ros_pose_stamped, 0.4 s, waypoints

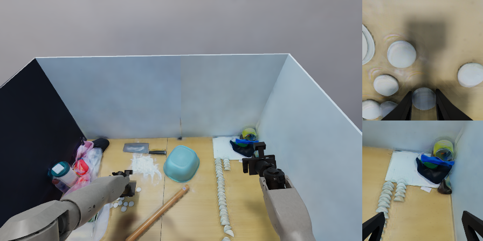R 594 -277 290, 78 -7 -62, 3 -99 14, 89. L 544 353 12, 9 0 -100, 0 -100 0, 26. Base. Camera 157 61 1020, 68 0 -73, 0 -100 0
right_pose: {position: {x: 0.5939, y: -0.2773, z: 0.2899}, orientation: {x: 0.899, y: 0.043, z: 0.432, w: 0.060}}
right_gripper: {position: 0.0894}
left_pose: {position: {x: 0.5444, y: 0.3534, z: 0.0123}, orientation: {x: -0.999, y: -0.001, z: -0.046, w: 0.001}}
left_gripper: {position: 0.0262}
base: {forward: 0.0000, left: 0.0000, turn_left: 0.000}

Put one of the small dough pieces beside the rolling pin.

right_pose: {position: {x: 0.5938, y: -0.2773, z: 0.2898}, orientation: {x: 0.899, y: 0.043, z: 0.432, w: 0.060}}
left_pose: {position: {x: 0.5374, y: 0.3402, z: 0.0175}, orientation: {x: -0.999, y: 0.004, z: -0.044, w: -0.006}}
left_gripper: {position: 0.0249}
base: {forward: -0.0001, left: 0.0001, turn_left: -0.001}
